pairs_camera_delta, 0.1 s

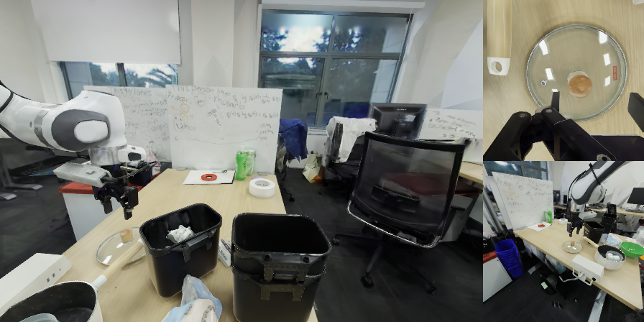R -370 159 576, -7 95 31, -96 -16 25, 72. Camera 474, 4 -95 -31

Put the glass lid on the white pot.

position x=+5 y=+5 z=+12 rotation rx=+0.0 ry=+1.5 rz=-1.4 grip=+1
